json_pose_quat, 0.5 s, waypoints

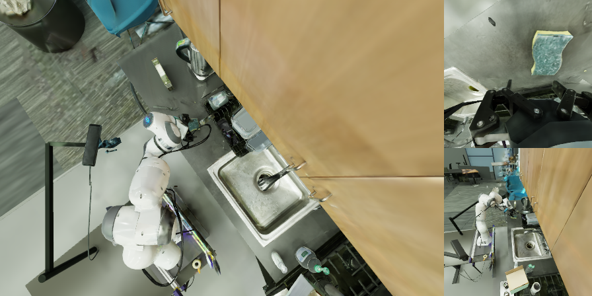R 488 311 200, 38 -24 -89, 53 85 0, 89. Camera 414 11 1367, 10 10 -99, 73 -69 1
{"arm": {"position": [0.488, 0.311, 0.200], "rotation": [0.224, 0.270, 0.934, -0.064], "gripper": 0.089}}

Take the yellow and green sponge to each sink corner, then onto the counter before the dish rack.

{"arm": {"position": [0.451, 0.372, 0.169], "rotation": [0.227, 0.260, 0.937, -0.063]}}
